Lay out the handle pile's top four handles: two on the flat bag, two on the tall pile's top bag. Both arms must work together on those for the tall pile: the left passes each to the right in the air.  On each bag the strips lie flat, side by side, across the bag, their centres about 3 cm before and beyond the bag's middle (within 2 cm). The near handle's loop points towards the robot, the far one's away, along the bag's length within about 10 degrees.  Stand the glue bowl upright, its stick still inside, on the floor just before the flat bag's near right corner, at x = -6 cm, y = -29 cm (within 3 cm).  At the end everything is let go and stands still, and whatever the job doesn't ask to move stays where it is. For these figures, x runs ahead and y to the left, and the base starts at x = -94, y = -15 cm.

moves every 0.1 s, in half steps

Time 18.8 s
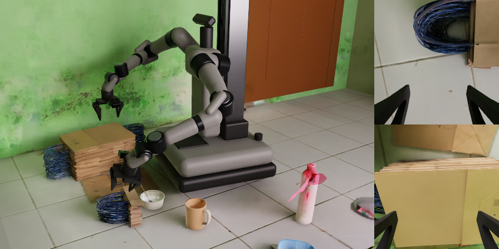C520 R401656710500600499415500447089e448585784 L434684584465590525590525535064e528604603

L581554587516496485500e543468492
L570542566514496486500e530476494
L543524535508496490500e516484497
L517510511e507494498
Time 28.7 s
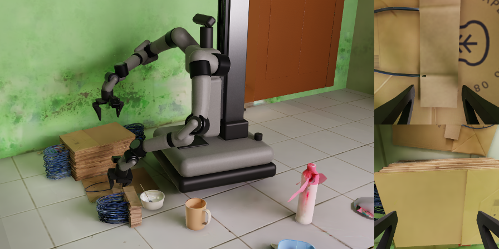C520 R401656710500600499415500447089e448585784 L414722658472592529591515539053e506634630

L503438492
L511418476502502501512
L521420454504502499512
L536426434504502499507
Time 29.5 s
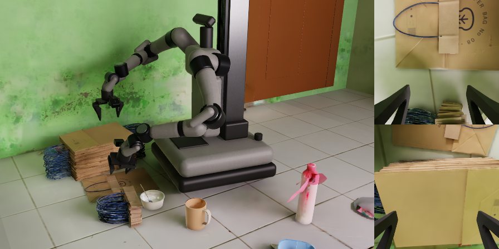C520 R401656710500600499415500447089e448585784 L420695640469588535591517539064e519619612

L539486444506504500500
L540494436507504498500
L541498434507504498500
L531504456
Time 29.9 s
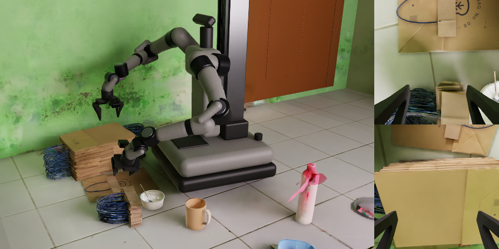C520 R401656710500600499415500447089e448585784 L426691627468586540591517537064e526613607

L533506457505502498500
L535500451509504499500
L541502428505500498500
L531502450
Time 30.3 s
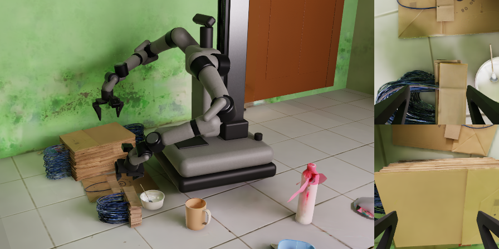C520 R401656710500600499415500447089e448585784 L432690616468584543591516537064e529609605

L531502460504502499500
L535500451508504501500
L541502428507502498500
L530502451
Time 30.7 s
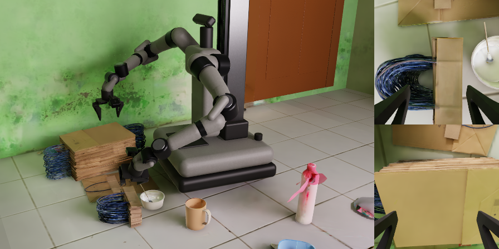C520 R401656711500600499415500447089e448585784 L436690607467582547592516537064e531608604

L525504466504502499500
L525504466506504500500
L526510456504502499500
L519506471
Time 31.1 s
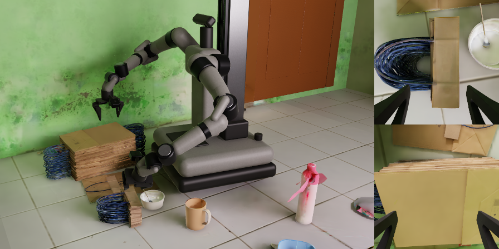C520 R401656711500600499415500447089e448585784 L441690599467581549592516536064e531608604

L510512489504502499500
L509516493
L509516493504502499500
L509514493
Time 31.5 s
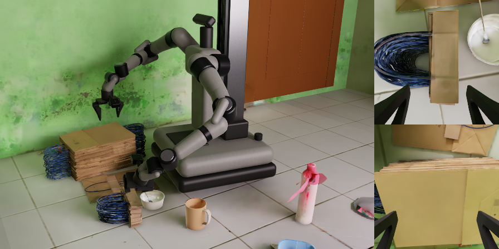C520 R401656711500600499415500447089e448585784 L443693596467579551592515536064e530611605

L508512496
L504512501
L503514503
L504518501
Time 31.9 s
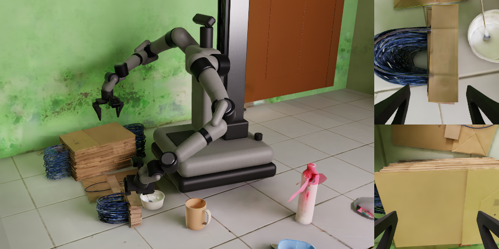C520 R401656711500600499415500447089e448585784 L443695595467579551592515536064e529613606

L503510503
L504506501
hold
hold
hold
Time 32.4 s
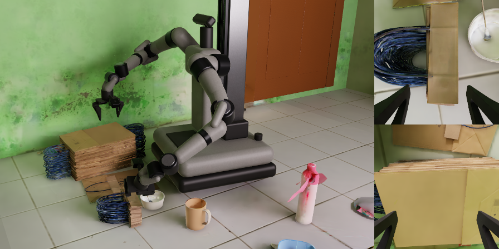C520 R401656711500600499415500447089e448585784 L443696596467579551592515536064e528614606

hold
hold
hold
hold
L500516500499500502500
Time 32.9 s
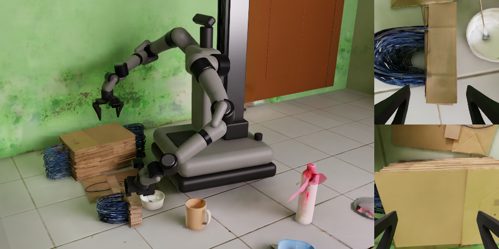C520 R401656711500600499415500447089e448585784 L443696595468579551592515535064e528614607

L499526502
L498528506499500502500
L496522505
L496518501
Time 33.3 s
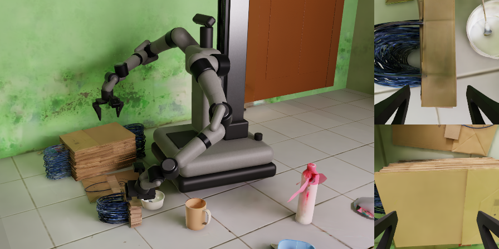C520 R401656711500600499415500447089e448585784 L444701596468580551593515535064e526617608

L496516501
L495512502499500504500
L496512501
L494512498
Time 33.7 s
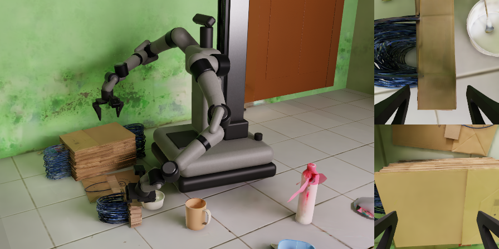C520 R401656711500600499415500447089e448585784 L444704596468580551593516534064e525619610

L496510499
L493504502
L492500499
L494500498
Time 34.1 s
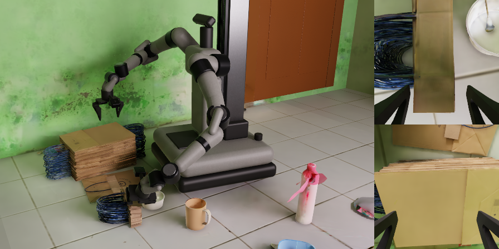C520 R401656711500600499415500447089e448585784 L444706596468580551593515534064e524620610

L494498498
L494498498
L495498496
L495498496
L494498498
hold
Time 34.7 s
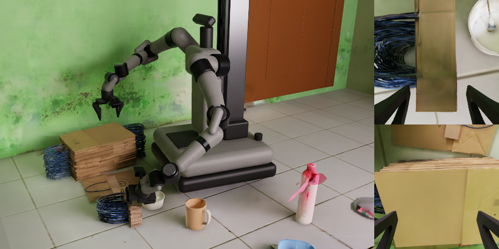C520 R401656711500600499415500447089e448585784 L444705596467580551592516535064e524620610

hold
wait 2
L500494500
L497488501
L500492500
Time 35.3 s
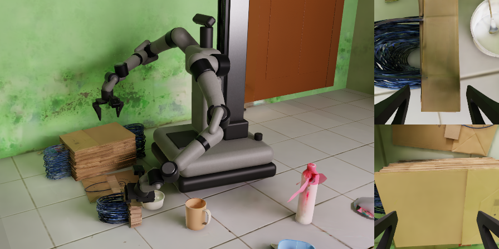C520 R401656711500600499415500447089e448585784 L443704596466579550592517534064e524620610

L504502499
L504508501
L504510501
L504510501
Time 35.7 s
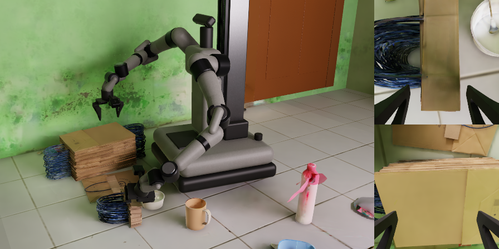C520 R401656711500600499415500447089e448585784 L443704596466580550592517535064e525620610

L502510501
L502506501
hold
hold
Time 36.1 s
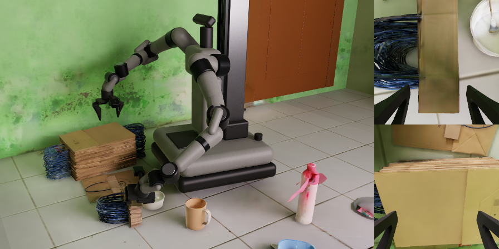C520 R401656711500600499415500447089e448585784 L443705596467580551592517535064e524620610

hold
L503500499500500500475
L503500499500500500475
L502502501501500498486
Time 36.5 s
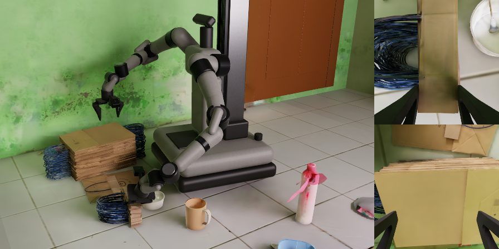C520 R401656711500600499415500447089e448585784 L443705596466580551592517535043e524620610

hold
hold
hold
L500502500500500500506
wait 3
R512504491501486503483 L499474502
R523506485503470503483 L499448504500502500500
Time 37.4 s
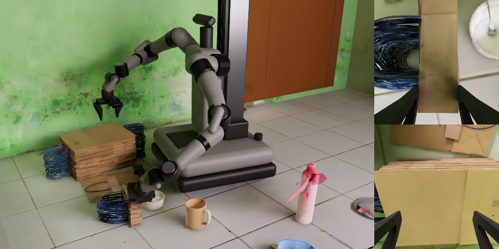C520 R402656710499600500419499442076e448585784 L443702597467579551592516535043e526618609

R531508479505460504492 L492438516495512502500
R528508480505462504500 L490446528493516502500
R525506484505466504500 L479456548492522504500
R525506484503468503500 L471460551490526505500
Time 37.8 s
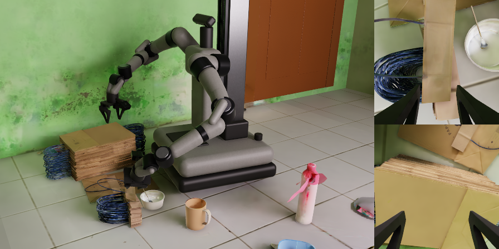C520 R407658706496600502436499423071e448584784 L439691604472581551596520522040e528611605

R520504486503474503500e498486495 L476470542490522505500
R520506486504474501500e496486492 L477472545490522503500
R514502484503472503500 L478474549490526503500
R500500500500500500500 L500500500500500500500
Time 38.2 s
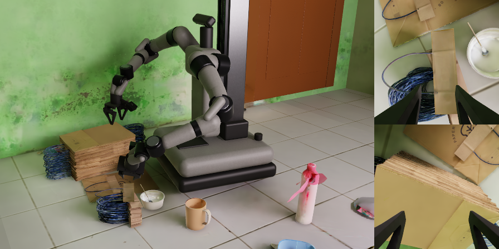C520 R411658704494600504450500414071e448582783 L435685612477583550597523506039e527609605

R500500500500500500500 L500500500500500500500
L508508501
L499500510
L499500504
